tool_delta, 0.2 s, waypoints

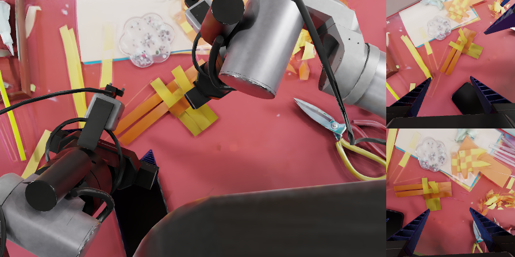R 54 791 265, -14 97 21, 82 0 58, 103. L -119 806 160, 21 83 52, 93 0 -36, 102. Camera 880, 0 98 22, 100 0 0

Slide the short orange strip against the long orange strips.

R500504498500500500501 L502498493501501500501
